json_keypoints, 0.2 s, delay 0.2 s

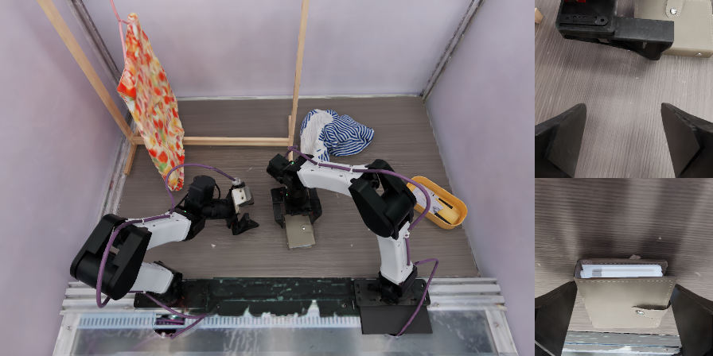R 217 -55 20, -1 -1 -100, 13 -99 1, 87. L 224 78 70, 22 -89 -41, -97 -24 0, 71. Camera -169 20 968, 50 1 -87, -1 -100 -2
{"right": {"points": [217.7, -54.2, 140.2, 209.9, -1.9, 19.8, 223.8, -108.4, 20.5]}, "left": {"points": [198.1, 184.2, 118.8, 180.0, 66.9, 69.9, 268.6, 88.5, 70.4]}}

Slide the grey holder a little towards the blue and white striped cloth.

{"right": {"points": [218.9, -55.0, 141.2, 211.8, -4.1, 20.7, 225.8, -108.2, 21.7]}, "left": {"points": [198.1, 184.2, 118.8, 180.3, 67.0, 70.0, 268.1, 88.3, 70.4]}}
